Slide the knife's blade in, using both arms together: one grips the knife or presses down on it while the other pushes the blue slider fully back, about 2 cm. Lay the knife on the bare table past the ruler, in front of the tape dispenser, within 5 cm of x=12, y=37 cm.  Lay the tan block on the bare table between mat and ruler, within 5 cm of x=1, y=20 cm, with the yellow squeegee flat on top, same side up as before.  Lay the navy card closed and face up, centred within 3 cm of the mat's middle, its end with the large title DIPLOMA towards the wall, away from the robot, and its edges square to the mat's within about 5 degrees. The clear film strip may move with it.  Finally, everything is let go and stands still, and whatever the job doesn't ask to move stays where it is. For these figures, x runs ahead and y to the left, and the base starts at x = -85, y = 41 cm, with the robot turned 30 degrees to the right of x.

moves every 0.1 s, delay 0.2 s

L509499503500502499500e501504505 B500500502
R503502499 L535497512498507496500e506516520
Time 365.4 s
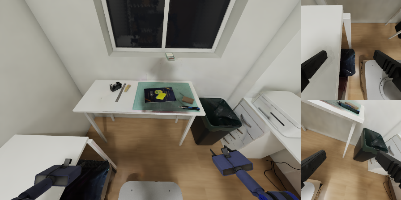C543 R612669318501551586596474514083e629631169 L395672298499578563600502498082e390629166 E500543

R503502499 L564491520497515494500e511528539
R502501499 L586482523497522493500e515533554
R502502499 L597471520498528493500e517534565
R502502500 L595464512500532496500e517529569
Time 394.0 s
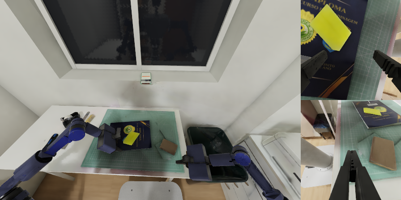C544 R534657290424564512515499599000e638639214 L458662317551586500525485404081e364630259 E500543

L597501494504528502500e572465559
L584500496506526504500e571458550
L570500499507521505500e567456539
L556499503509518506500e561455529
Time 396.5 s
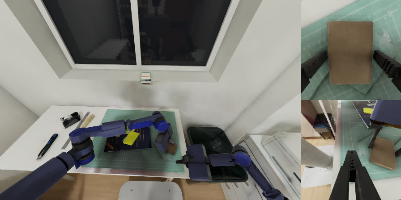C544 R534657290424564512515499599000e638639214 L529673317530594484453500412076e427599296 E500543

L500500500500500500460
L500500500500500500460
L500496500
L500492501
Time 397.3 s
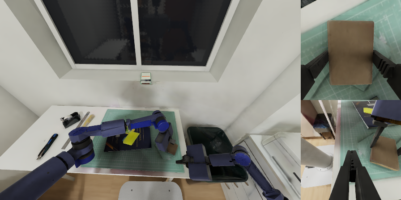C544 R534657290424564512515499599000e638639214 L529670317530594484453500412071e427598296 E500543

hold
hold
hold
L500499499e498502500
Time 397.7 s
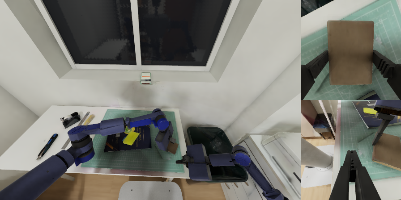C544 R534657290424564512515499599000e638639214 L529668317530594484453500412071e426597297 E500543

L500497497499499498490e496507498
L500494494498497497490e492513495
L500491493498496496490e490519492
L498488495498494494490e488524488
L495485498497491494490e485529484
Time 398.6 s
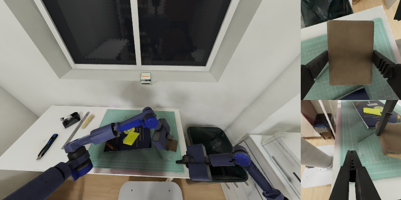C544 R534657290424564512515499599000e638639214 L526658316545588486470500405071e417613288 E500543

L442491532498473494490e478538461
L426498535497469497490e479536457
L409505534496466498490e480533454
L394513528495463499490e479531450
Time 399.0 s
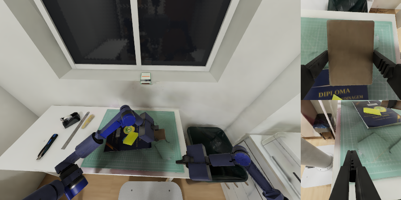C544 R534657290424564512515499599000e638639214 L505652329556583503507499400071e408629273 E500543

L382519518494461501490e480527448
L374521507494461504490e482522449
L370525492493461505490e483518449
L372524478493462506490e485514451
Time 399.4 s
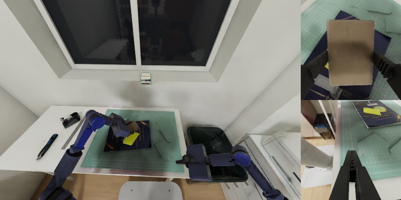C544 R534657290424564512515499599000e638639214 L458657341547584527560492420071e399641253 E500543

L380520468493465507490e487510455
L393516461493469506490e488507460
L407512458494473506490e490504465
L426508460495478506490e493503471
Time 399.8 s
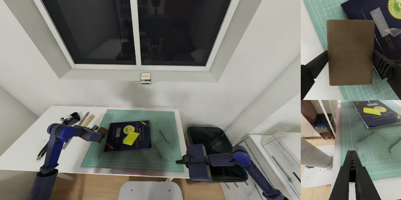C544 R534657290424564512515499599000e638639214 L405665332521591537593494464071e393647233 E500543

L448505469496484505490e495501479
L471503481498490503490e497501488
L489501492499496501490e499500495
L497500498
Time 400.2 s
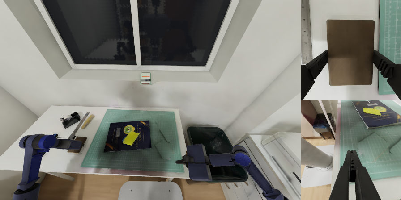C544 R534657290424564512515499599000e638639214 L377668318503594534600500493071e389648223 E500543

hold
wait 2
L499505499
L499510499
L500511499
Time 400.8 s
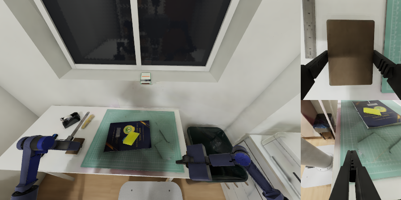C544 R534657290424564512515499599000e638639214 L376668317502594534600500495071e389648221 E500543

L500510499
L499506499
L499504499
L500505500
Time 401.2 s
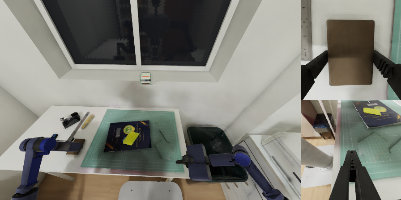C544 R534657290424564512515499599000e638639214 L375672317501594534600501495071e389648219 E500543

L500503500500500500514
L500501499500500500511
L500500499500500500509
hold
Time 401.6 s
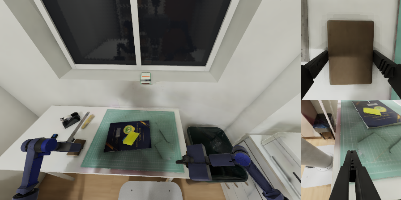C544 R534657290424564512515499599000e638639214 L375674317501594534600500495078e389648218 E500543

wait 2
L499494501
L499488501
L500491501
L501491501
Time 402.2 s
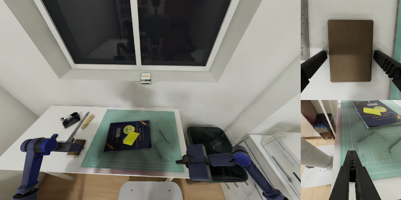C544 R534657290424564512515499599000e638639214 L375673317501594533600500495082e389648219 E500543

L501488501
L500488501
L500494500
hold
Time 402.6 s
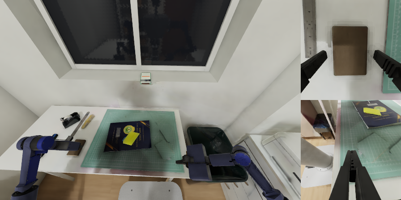C544 R534657290424564512515499599000e638639214 L375668317502594533600500495082e389648222 E500543

hold
hold
L506499504501501499500e500500502
L522497514501504497500e500499510
L542494526501507495500e499498522
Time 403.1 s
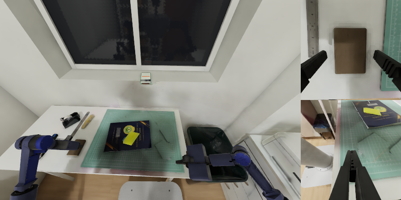C544 R534657290424564512515499599000e638639214 L375667317502594534600500495082e389648224 E500543

L561490534501511494500e499496531
L577487536500514494500e500493540
L587484534499515494500e500490546
L592485527498516495500e500486550
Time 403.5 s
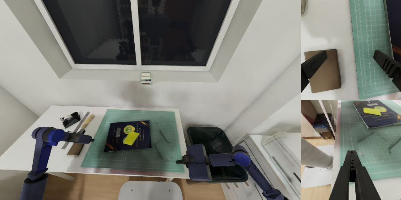C544 R534657290424564512515499599000e638639214 L397664328514593534598492482082e389646233 E500543

L592486519497517497500e501482553
L585490509494516501500e502478554
L575495502493513504500e503473555
L562499497493511506500e503471551
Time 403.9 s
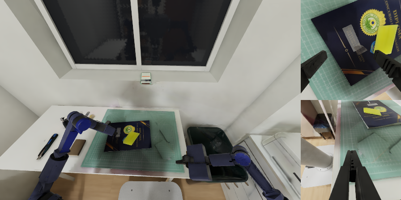C544 R534657290424564512515499599000e638639214 L437659337526594524590484460082e389640254 E500543

L546504493492509509500e504469548
L531507493492506511500e504468543
L518509495493503512500e504469537
L508509496495500511500e503473530
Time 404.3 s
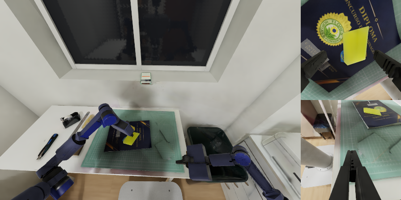C544 R534657290424564512515499599000e638639214 L461660334518598508585488449082e391628275 E500543

L503507498497499510500e502477523
L499505500498499508500e503482517
L498503501499500504500e501490509
Le501496503
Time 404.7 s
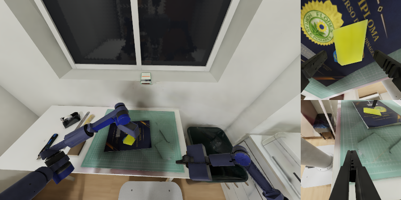C544 R534657290424564512515499599000e638639214 L464664332503600501586498450082e392618287 E500543

hold
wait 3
L501506500
L502511500
L501511500500501500500
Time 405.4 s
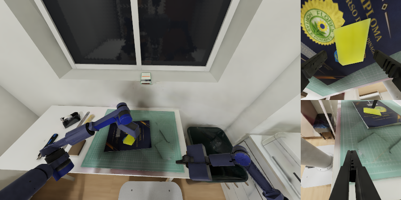C544 R534657290424564512515499599000e638639214 L464665333501600500587500450082e393616289 E500543

L500511500
L500511500
L500509500
L499507500
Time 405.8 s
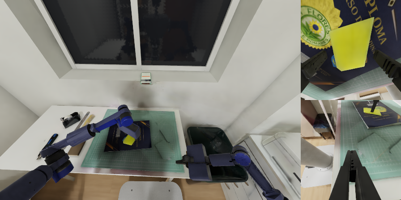C544 R534657290424564512515499599000e638639214 L465669333501600500586499449082e393617288 E500543

L499506500
L500505499
L500503499500500500460
L500501500500500500460
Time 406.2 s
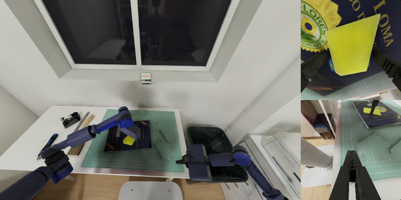C544 R534657290424564512515499599000e638639214 L464672333501600500586499449082e392618287 E500543

L500500501500500500460
L500500500500500500460
L499501500500500500460
L500496500
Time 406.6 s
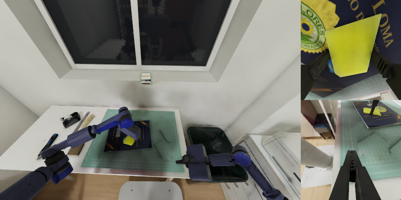C544 R534657290424564512515499599000e638639214 L465672333501600500586499449069e392618287 E500543

L501491500
L501488501
L502487500
L502486500
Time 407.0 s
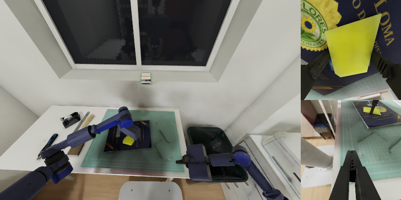C544 R534657290424564512515499599000e638639214 L464671333500600500586500449069e392617287 E500543

L501492500
L501498500
hold
hold
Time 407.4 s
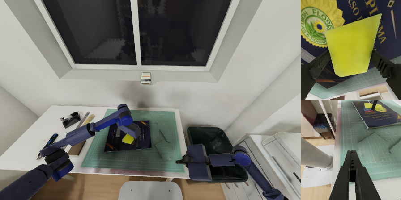C544 R534657290424564512515499599000e638639214 L464667333500600500586500449069e392616288 E500543

L481489498498496499490e486502497
L438464495495488496490e456504490
L406447491495484495490e437504482
L419455492498487497490e448501483
L463481496500494500490e477500492
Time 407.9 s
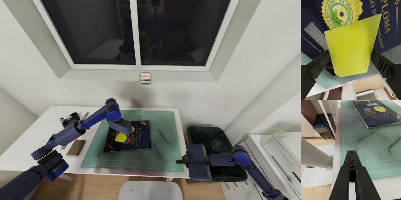C544 R534657290424564512515499599000e638639215 L448656331504600496591494459069e383617286 E500543

L493497499
hold
hold
hold
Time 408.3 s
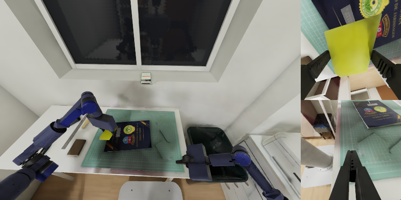C544 R534657290424564512515499599000e638639214 L432648330506600495594493467069e370617281 E500543

L489506499500498499490e491504492
L458521494499493498490e470513471
L422535486499487499490e448518446
L397540476501484502490e435513428
L387534467502484506490e435503421
L400522466501488508490e447494431
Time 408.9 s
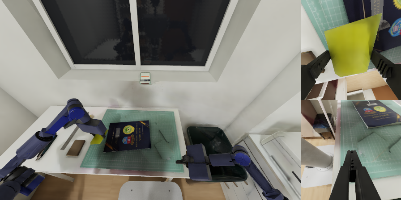C544 R534657290424564512515499599000e638639215 L410658326508600496598491480069e357621267 E500543

L435511475501493506490e467491456
L475504490500497503490e487496482
L495501498
hold
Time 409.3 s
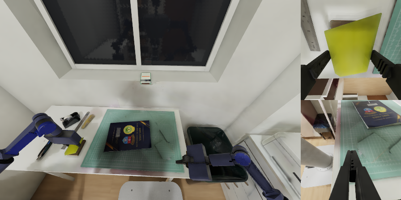C544 R534657290424564512515499599000e638639215 L375665316500600500600500495069e337621244 E500543

hold
hold
L501506500
L501511500
L501512499
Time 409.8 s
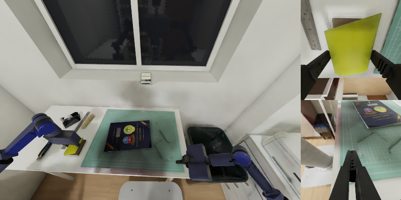C544 R534657290424564512515499599000e638639214 L374666316499600500600501495069e337620243 E500543

L501510499
L500507500
L500506500
L500503500500500500514
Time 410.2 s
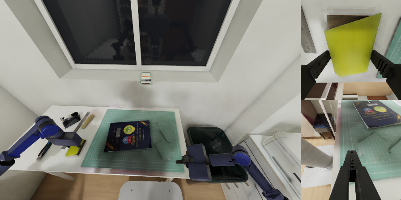C544 R534657290424564512515499599000e638639214 L375670316499600500600501495069e337621242 E500543

L500501500500500500514
L501500501500500500510
hold
hold
